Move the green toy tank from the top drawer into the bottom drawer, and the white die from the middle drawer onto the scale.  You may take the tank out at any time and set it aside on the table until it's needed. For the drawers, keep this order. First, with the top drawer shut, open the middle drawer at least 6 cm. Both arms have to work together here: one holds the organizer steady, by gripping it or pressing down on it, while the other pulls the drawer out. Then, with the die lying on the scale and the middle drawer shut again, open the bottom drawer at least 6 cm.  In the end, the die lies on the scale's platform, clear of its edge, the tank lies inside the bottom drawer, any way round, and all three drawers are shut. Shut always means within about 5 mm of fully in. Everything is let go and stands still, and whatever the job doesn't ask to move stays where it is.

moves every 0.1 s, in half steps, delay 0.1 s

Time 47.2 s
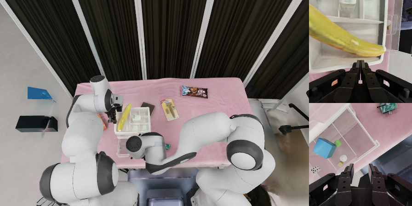C558 R470774332497599515577512437029e572652308 L433752376506598481502481402002e441646276

R473496503492552519500 L501514490
R475498505492554519500 L501514490
R475500505492554517500 L501514490
R475502507492554517500 L501514490
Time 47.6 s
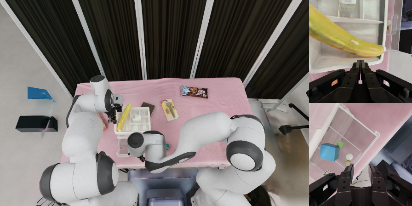C558 R466772333490599512557515419029e572652307 L433752376506598481502481402002e441646276

R475502507492554517500 L501514490
R475502509494554517500 L501514490
R475502509494554517500 L501514490
R475504507494554517500 L501514490
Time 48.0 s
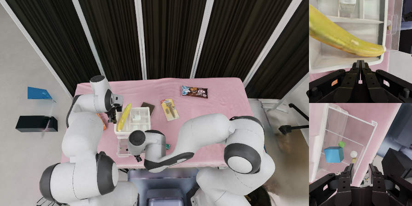C558 R462771335484598511532516407029e569651305 L433752376506598481502481402002e441646276

R475506507494554517500 L501514490
R471508509494546513500 L501514490
R467510510495538511500 L501514490
R452514517497526506500 L501514490
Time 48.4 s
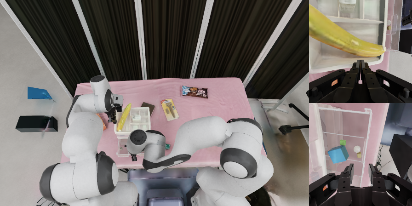C558 R459771336478597512508514401029e564650302 L433752376506598481502481402002e441646276

R439512519500516502500 L501514490
R444506518504506500500 L501514490
R444498518508502501500 L501514490
R450496516506500501500 L501514490
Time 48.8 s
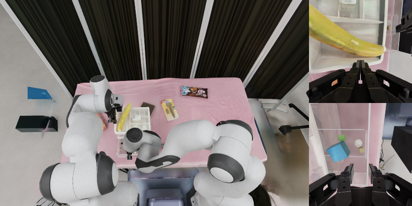C558 R452773339478597512502513401029e556650300 L433752376506598481502481402002e441646276

R458500513 L501514490
R465504508 L501514490
R470508502 L501514490
R476510495 L501514490
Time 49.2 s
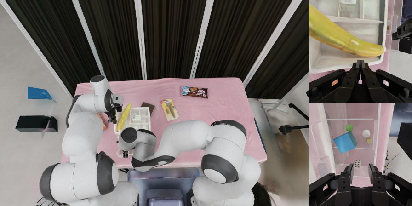C558 R447772342477596515502516401029e552651300 L433752376506598481502481402002e441646276

R477512493 L501514490
R477512493 L501514490
R472512495 L501514490
R475512493 L501514490
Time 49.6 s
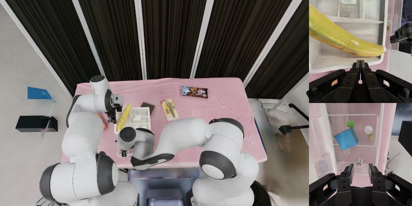C558 R445773343477596515502516401029e551652303 L433752376506598481502481402002e441646276

R479510491 L501514490
R485510490 L501514490
R489510491 L501514490
R491510491 L501514490
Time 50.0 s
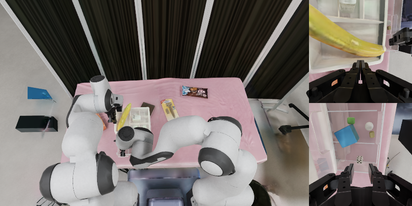C558 R444773343477596515502515401029e551653305 L433752376506598481502481402002e441646276

R491508489 L501514490
R491508491 L501514490
R493504493 L501514490
R496502498 L501514490
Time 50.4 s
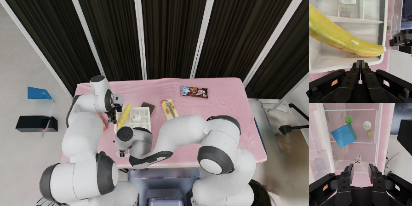C558 R443774342478597513502514401029e550653307 L433752376506598481502481402002e441646276

L501514490
L501514490
L501514490
L501514490
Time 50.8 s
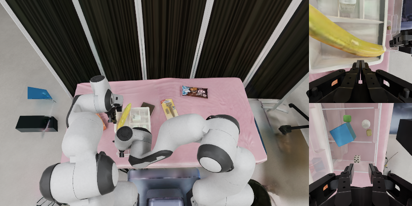C558 R442774342478597512501513401029e550654308 L433752376506598481502481402002e441646276

L501514490
R501508506506500501500 L501514490
R501518512508500499500 L501514490
R498530518510500501500 L501514490
R492538519510498501500 L501514490
R484544516505498505500 L501514490
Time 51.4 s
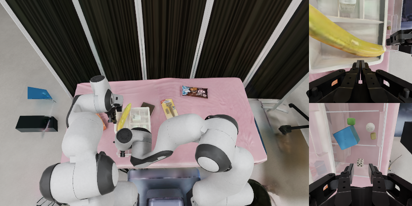C558 R444778345481596519502519402029e548655309 L433752376506598481502481402002e441646276

R479544510501498506500 L501514490
R479534504497500508500 L501514490
R477528503497500508500 L501514490
R477522503497500508500 L501514490
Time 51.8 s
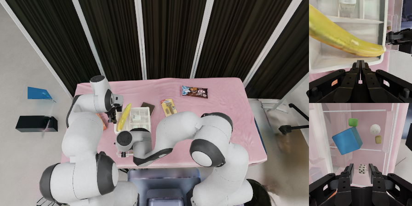C558 R443784346481596520502521402029e546658313 L433752376506598481502481402002e441646276

R478514501497500508500 L501514490
R480512502497498508500 L501514490
R480512502499498508500 L501514490
R482512502499498506500 L501514490
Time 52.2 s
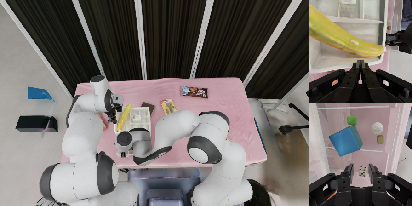C558 R442787347481596520502521402029e544660316 L433752376506598481502481402002e441646276

R482514500497500506500 L501514490
R480514498497500506500 L501514490
R482512498497500506500 L501514490
R484506498497500506500 L501514490
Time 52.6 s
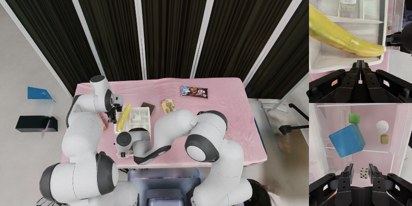C558 R441789348481596520502521402029e543661317 L433752376506598481502481402002e441646276

R486502496497500508500 L501514490
R488500497497498506500 L501514490
R489500495497498506500 L501514490
R489500495497498506500 L501514490
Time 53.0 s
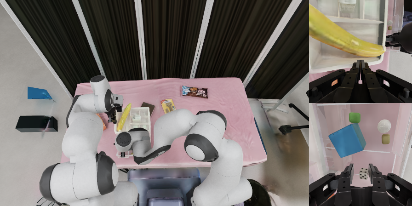C558 R441790348481596520502521402029e542662318 L433752376506598481502481402002e441646276

R489500495497498506500 L501514490
R490500497497500506471 L501514490
R494500497498500504471 L501514490
R498500500500500502475 L501514490
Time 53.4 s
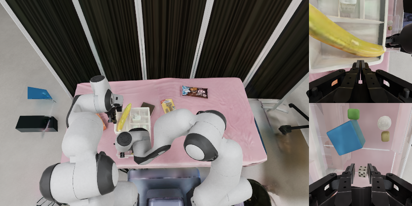C558 R440790347478596519502520402017e542662318 L433752376506598481502481402002e441646276

R498498500500500500484 L501514490
R498498500500500500484 L501514490
R498498500500500500484 L501514490
L501514490
L501514490
L501514490
L501514490
L501514490
L501514490
L501514490
L501514490
L501514490
L501514490
L501514490
L501514490
R502482496 L501514490
R507464493 L501514490
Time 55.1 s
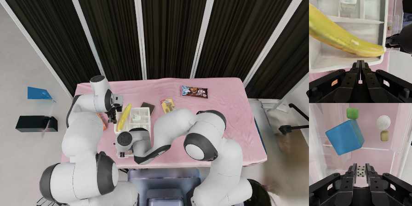C558 R440790347478596519502520402016e542662318 L433752376506598481502481402002e441646276

R516434488 L501514490
R526408485 L501514490
R548396485504494496490 L501512490
R572398486507490493490 L503512490
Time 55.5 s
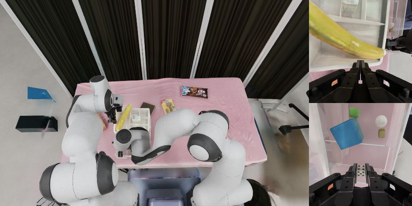C558 R437780345475596514501515401015e547658314 L432752376506598481502481402002e441646276

R606434492510482485490 L503512490
R629474499510480479490e512436314 L503512490
R632516505511482475490e486454327 L503512490
R630536509511484473490e455472314 L503512490
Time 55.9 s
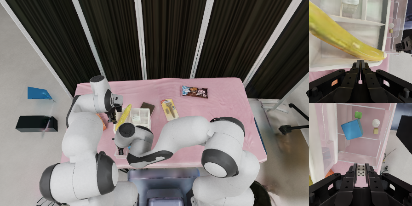C558 R443767342473596510511513401015e552651299 L432752376506598481502481402002e441646276

R611536511513488477490 L503512490
R621528516513484477490 L503512490
R635528518513478475490 L503512490
R641524514509476475490 L503512490
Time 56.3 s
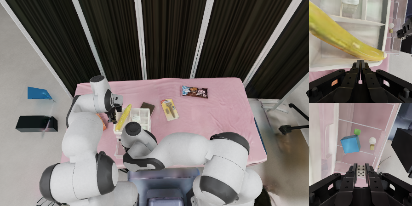C558 R453769342477597508521513403015e549648283 L432752376506598481502481402002e441646276

R645516513507474477490 L503512490
R646512509507474479490 L503512490
R640508506504474480490 L503512490
R641506502504474480490 L503512490
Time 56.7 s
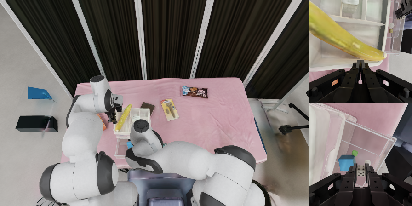C558 R468771344483598505537511408015e549648273 L432752376506598481502481402002e441646276

R643504501502474480490 L503512490
R637504498502474482490 L503512490
R639504502500472482490 L503512490
R638504506500470482490 L503512490
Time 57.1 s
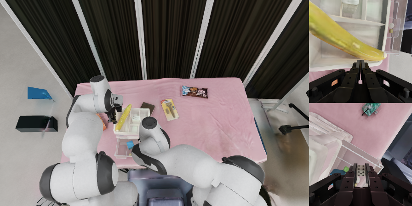C558 R482771345490599502551507415015e552648266 L432752376506598481502481402002e441646276

R628504507500472482490 L503512490
R620506526500476484490 L503512490
R614510543497478488490 L503512490
R601510546497482490490 L503512490
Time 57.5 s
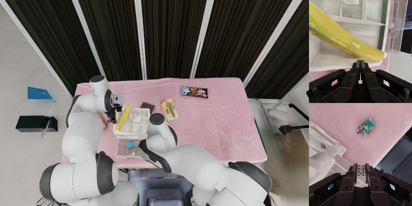C558 R494771349495600500564503423015e553648264 L432752376506598481502481402002e441646276

R583516562495488493490 L503512490
R564520572492492497490 L503512490
R545522578490496501490 L503512490
R532522590489498505490 L503512490
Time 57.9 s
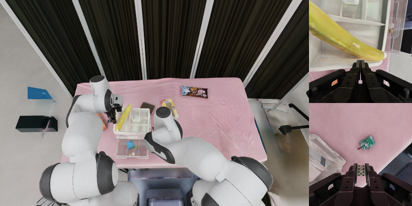C558 R502772358497600499568502427015e554647271 L432752376506598481502481402002e441646276

R523524597489498505490 L503512490
R517526595489498505490 L503512490
R513526596489498507490 L503512490
R511528596489498507490 L503512490
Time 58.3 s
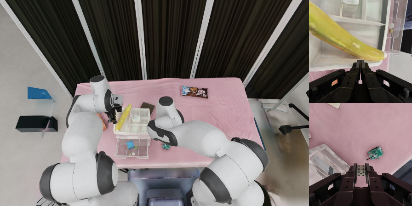C558 R503773372494600496569501428015e555648287 L432752376506598481502481402002e441646276

R511526592491498507490 L503512490
R513524592489498507490 L503512490
R513524594489498505490 L503512490
R514520588489498505490 L503512490
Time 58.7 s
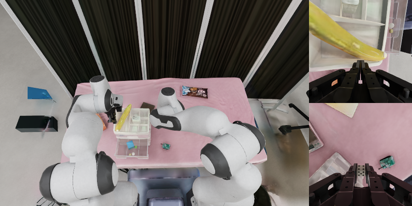C558 R503776386490599493570502429015e559651303 L432752376506598481502481402002e441646276

R514520590489498505490 L503512490
R511520592489498505490 L503512490
R512518588490496503490e510548586 L503512490
R503520591488496503490e506554587 L503512490
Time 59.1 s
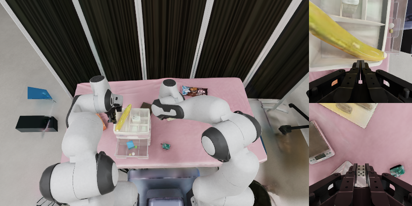C558 R502778400487599490570502429015e562657317 L432752376506598481502481402002e441646276

R496520590488494503490 L503512490
R486520585490494503490 L503512490
R474522584492494501490 L503512490
R466524583494496499490 L503512490
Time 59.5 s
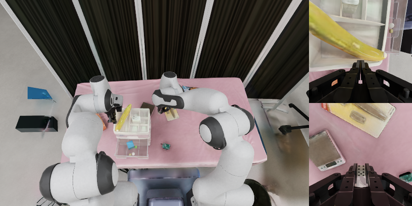C558 R500781412484598486571501430015e562665328 L432752376506598481502481402002e441646276

R463522578 L503512490
R453522573 L503512490
R445520570 L503512490
R446518566 L503512490
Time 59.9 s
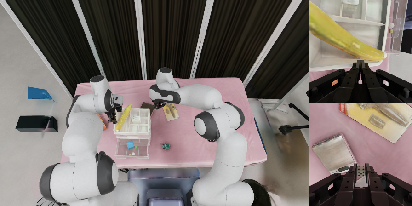C558 R493785421483597485572501431015e560674337 L432752376506598481502481402002e441646276

R442524564 L503512490
R442530564 L503512490
R447532558 L503512490
R463540544 L503512490
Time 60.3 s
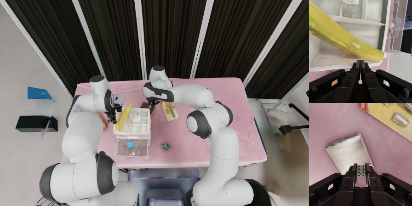C558 R482791429484597484573501431015e553686345 L432752376506598481502481402002e441646276

R478544530 L503512490
R492540519 L503512490
R502524514 L503512490
R504514515 L503512490
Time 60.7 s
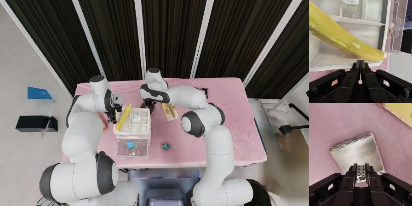C558 R478800430484597482573499431015e549694348 L432752376506598481502481402002e441646276

R504506515 L503512490
R505504513 L503512490
R502498514506502499490 L503512490
R502500514506502499490 L503512490
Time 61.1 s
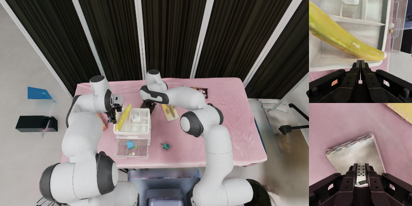C558 R477803430484597481573499431015e549696349 L432752376506598481502481402002e441646276

R504500515506502499490 L503512490
R505498513506502497490 L503512490
R505502513506502497490 L503512490
R503508510506502497490 L503512490
R503508510506502499490 L503512490
R503506510506502499490 L503512490
R505506511506502499517 L503512490
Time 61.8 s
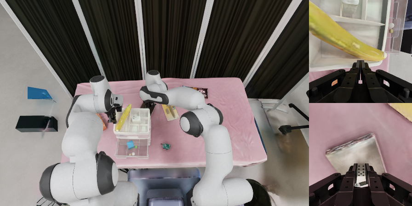C558 R477804430484597482573499431015e549696349 L432752376506598481502481402002e441646276

R505506511506502499517 L503512490
R505506511504502498517 L503512490
R507500511504502496508 L503512490
R507494509 L503512490
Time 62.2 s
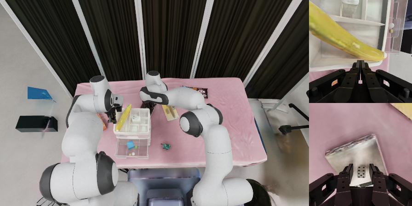C558 R477805430484597482572499431032e548697350 L432752376506598481502481402002e441646276

R507494509 L503512490
R507494507 L503512490
R507494507 L503512490
R507494505 L503512490
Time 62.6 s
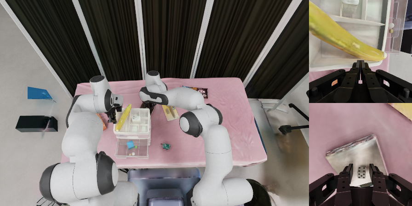C558 R477805431484597483572500431032e548697349 L432752376506598481502481402002e441646276

R506494503 L503512490
R506494503 L503512490
R506494501 L503512490
R504494500 L503512490
R504494498 L503512490
R502494498 L503512490
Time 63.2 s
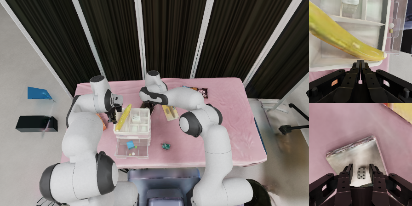C558 R478805432485598484572500430032e548697349 L432752376506598481502481402002e441646276

R500494496 L503512490
R498494496 L503512490
R498494496 L503512490
R498496496 L503512490
R498496496 L503512490
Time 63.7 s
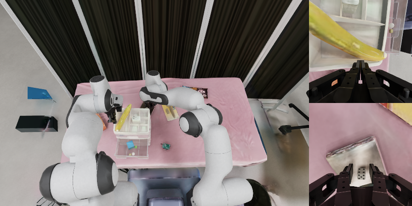C558 R478805432485598484572500430032e548697349 L432752376506598481502481402002e441646276

R501498494 L503512490
R501500494 L503512490
R501500494 L503512490
R501500494 L503512490
R501500494 L503512490
R500500496 L503512490
R500498496 L503512490
L503512490
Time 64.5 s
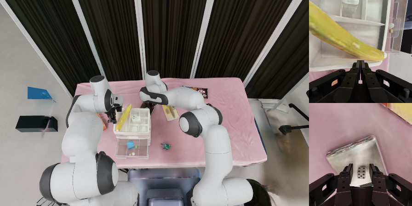C558 R478804432485598484572500431032e548696349 L432752376506598481502481402002e441646276

L503512490
L503512490
L503512490
L503512490
L503512490
L503512490
R504484502 L503512490
R505468505 L503512490
R515432510 L503512490
R523402513 L503512490
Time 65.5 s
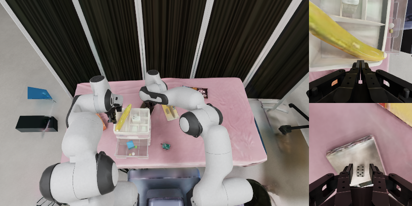C558 R478801432486598484572499431032e549694348 L432752376506598481502481402002e441646276

R549394496504498498500 L503512490
R573402480511494495500 L503512490
R587424460511492491500 L503512490
R593444448513490489500 L503512490
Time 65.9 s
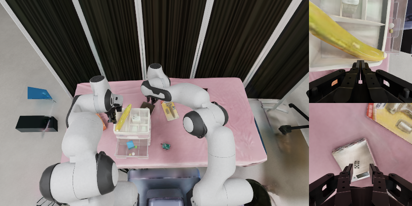C558 R486786432489598487572499431032e552684343 L432752376506598481502481402002e441646276

R582462451513490491500 L503512490
R578468449517490490500 L503512490
R578470449517490490500 L503512490
R572470452517488490500 L503512490
